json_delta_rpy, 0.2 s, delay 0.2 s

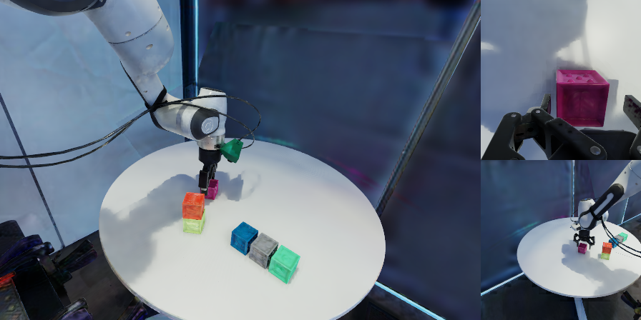R 658 30 37, -3 0 -100, -88 -48 3, 88. Camera 189 -421 509, 73 50 -47, 60 -79 9

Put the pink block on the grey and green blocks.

{"arm": {"position": {"x": -0.2, "y": -0.1, "z": 0.3}, "rotation": {"roll": 0.0, "pitch": 0.4, "yaw": 0.0}, "grip": 0.54}}
